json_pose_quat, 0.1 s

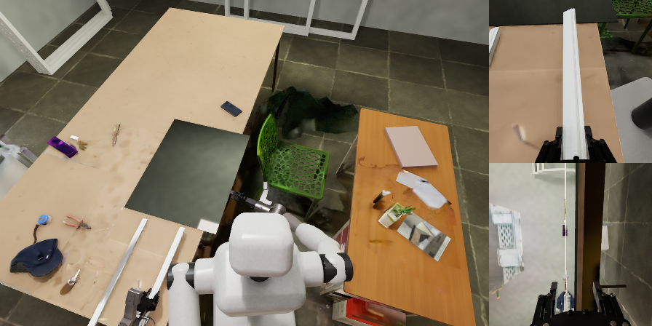R 474 80 4, 48 87 -4, -1 -4 -100, 50. L 8 429 66, 72 -26 -64, -34 -94 0, 30. Camera -151 45 1288, 54 -3 -84, -6 -100 -1
{"right": {"position": [0.474, 0.080, 0.004], "rotation": [0.670, -0.699, 0.177, -0.175], "gripper": 0.050}, "left": {"position": [0.008, 0.429, 0.066], "rotation": [0.073, 0.893, -0.155, 0.416], "gripper": 0.030}}

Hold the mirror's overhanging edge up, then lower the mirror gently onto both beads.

{"right": {"position": [0.476, 0.085, 0.004], "rotation": [0.673, -0.697, 0.177, -0.175]}, "left": {"rotation": [0.073, 0.893, -0.154, 0.416], "gripper": 0.000}}
